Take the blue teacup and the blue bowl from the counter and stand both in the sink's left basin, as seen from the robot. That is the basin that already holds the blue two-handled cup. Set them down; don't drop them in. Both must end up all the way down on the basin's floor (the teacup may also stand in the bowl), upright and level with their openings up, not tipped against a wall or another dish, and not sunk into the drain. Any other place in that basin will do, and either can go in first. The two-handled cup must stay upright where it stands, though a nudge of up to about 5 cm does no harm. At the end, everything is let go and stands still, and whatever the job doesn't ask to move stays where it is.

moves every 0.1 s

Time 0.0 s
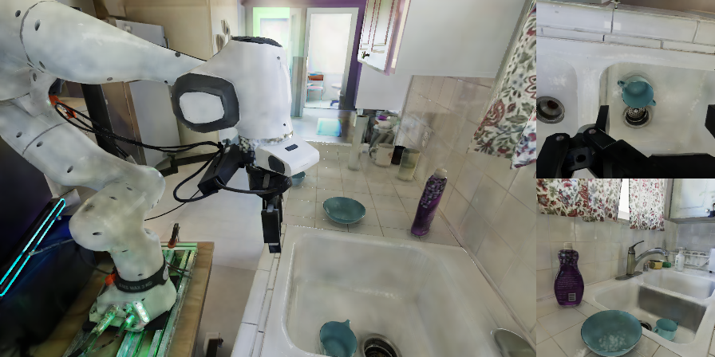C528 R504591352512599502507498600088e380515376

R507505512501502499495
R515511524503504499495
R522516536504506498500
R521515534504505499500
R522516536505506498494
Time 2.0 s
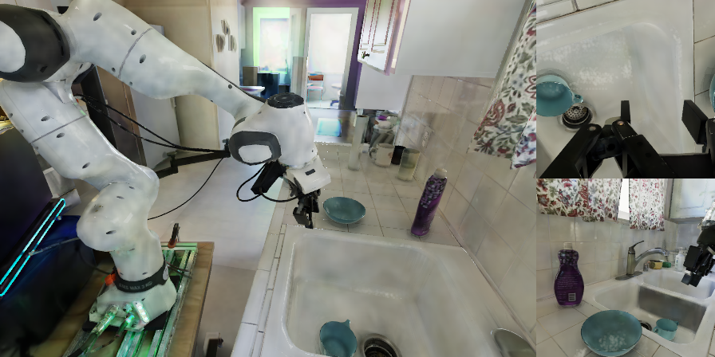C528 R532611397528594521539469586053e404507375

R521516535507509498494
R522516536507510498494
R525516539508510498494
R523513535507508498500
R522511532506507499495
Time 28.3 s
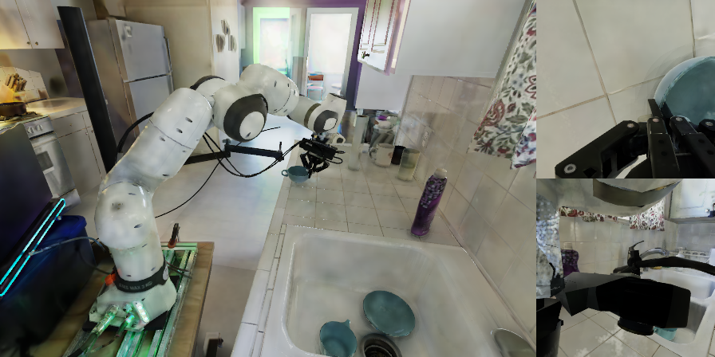C528 R544631501481598510412479542003e474539411

R512477490
R509483491499499503497
R506485492499499503497
R505486492499499503497
R505485492
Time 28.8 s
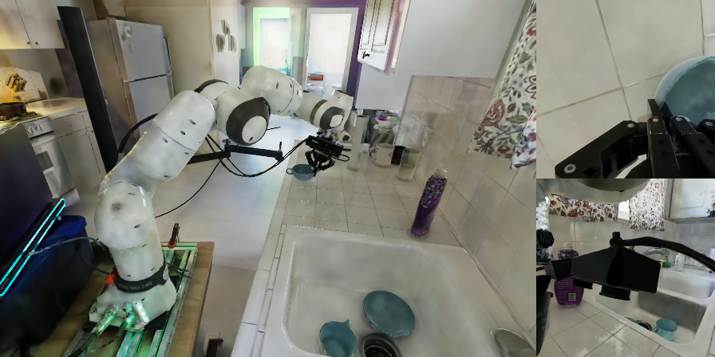C528 R550628499481598510412478542003e476542411

R505484491
R504484491
R502485492
R500487493
R498488493
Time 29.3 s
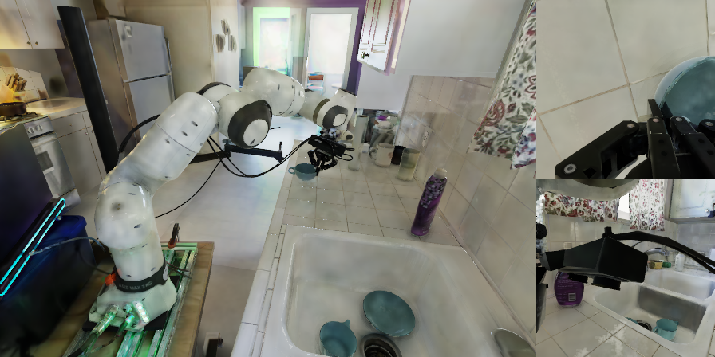C528 R552627498481598511412478542003e477543411

R497488493
R497488493
R496487493
R497488494
R498491496
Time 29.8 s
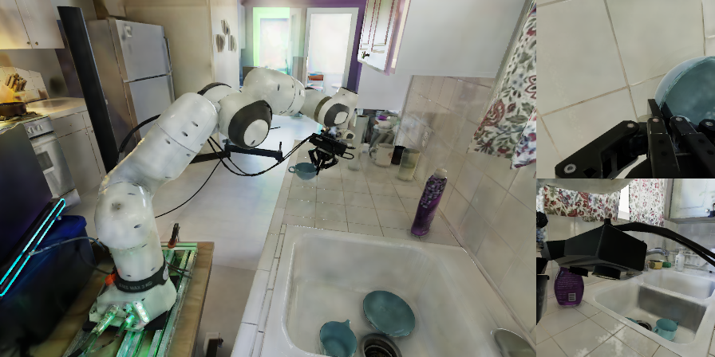C528 R552625497480597510412477542003e477543411

R497494497
R497497499
R497498499
R497499499
R498500499
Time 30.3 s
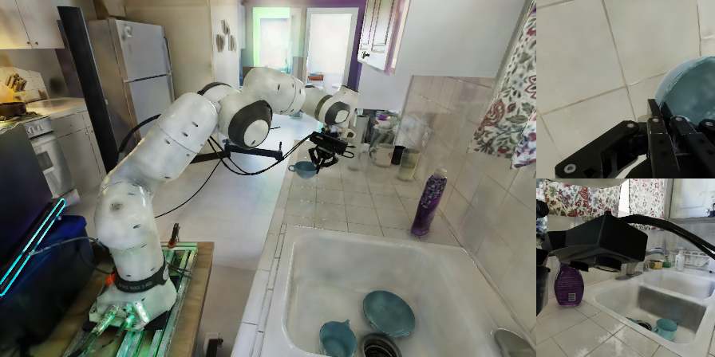C528 R551623497479597510412477541003e477543411

R498501498
R499501498
R499501498
R499501498
hold
hold
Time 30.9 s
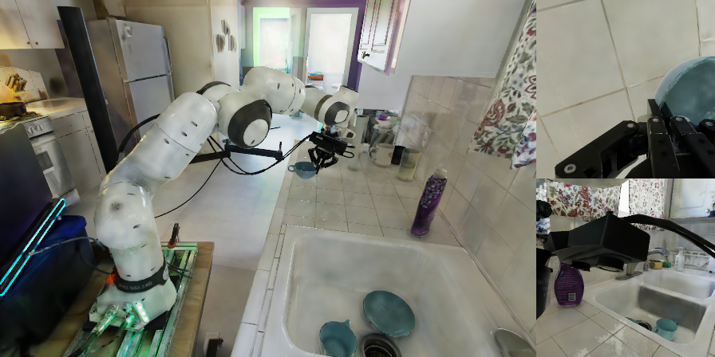C528 R551624496479597509412477541003e477543411

hold
hold
hold
R501501501
R502501487501501499497
R503500472501502499497
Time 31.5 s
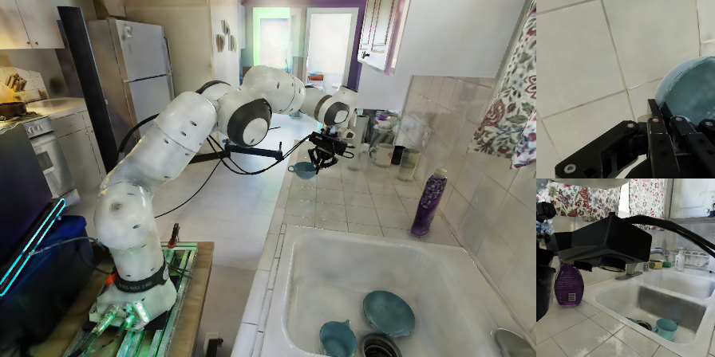C528 R551624495479597509412477542003e477541409

R504500458
R501498464
R499497463501502501497
R496497463
R496498460502502501497
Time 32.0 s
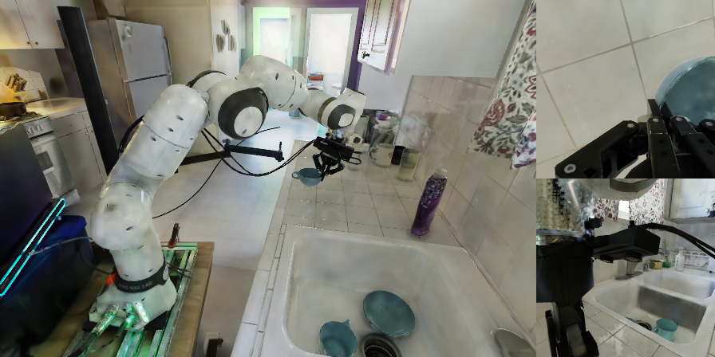C528 R554624480480598508413479544003e474534402

R496498468503502501497
R497498465503502501497
R497498463503503501497
R498498459503503501497
R498498467503502500497
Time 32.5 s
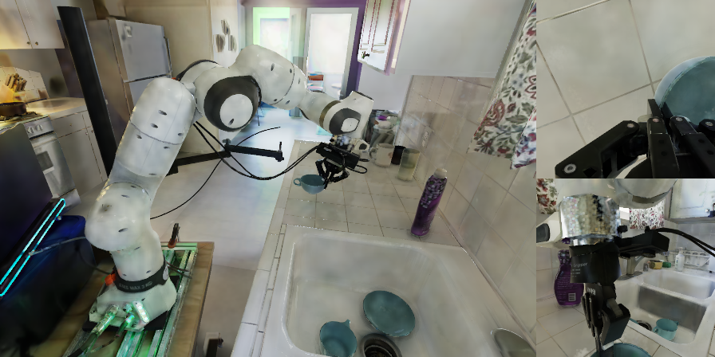C528 R554624465480598509414478547003e471528395

R499497465503503500497
R500497464503503500497
R500497459502503500497
R501497467503503500497
R501497466503503500497
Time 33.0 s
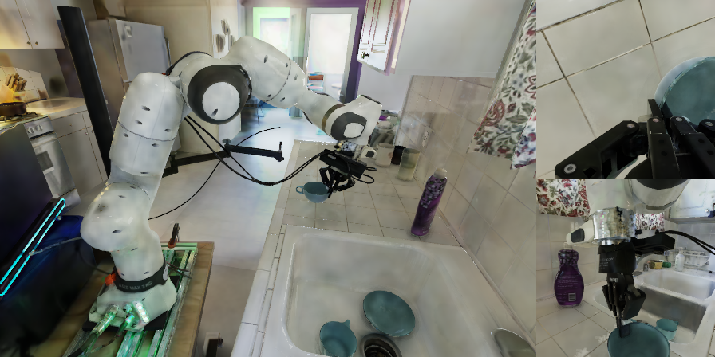C528 R555624449480598509416478549003e467523389

R501497465503504500497
R502497461503504500497
R502497469503503499497
R503497467504503499497
R503498466504503499497
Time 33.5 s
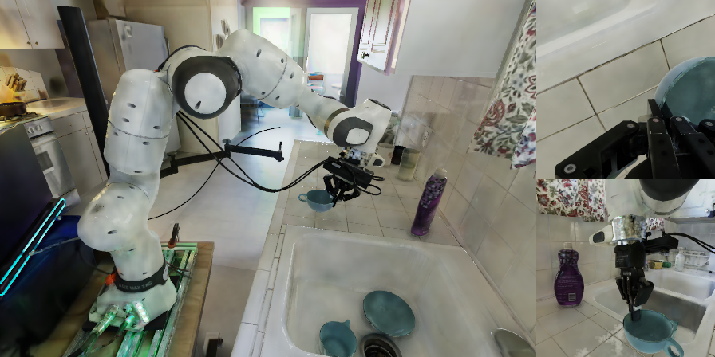C528 R555625434480598509418478553003e464520385

R503498461503504500497
R503498469503503500497
R504499468503504499497
R504500468504504499497
R505501463504504499497
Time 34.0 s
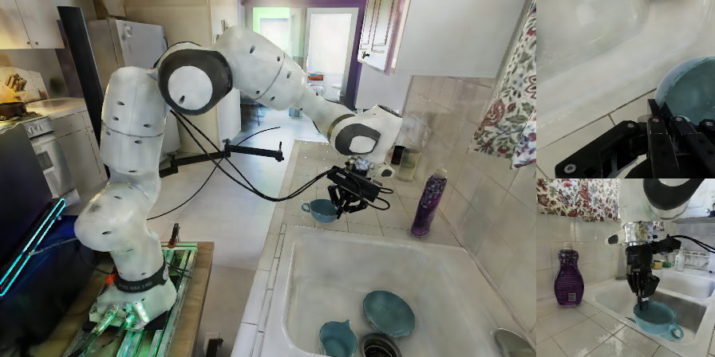C528 R556626421480598510420478556003e462518381

R504500470504503499497
R505502469504503499497
R506504468503503499497
R506507464503504499497
R506506472503503499497
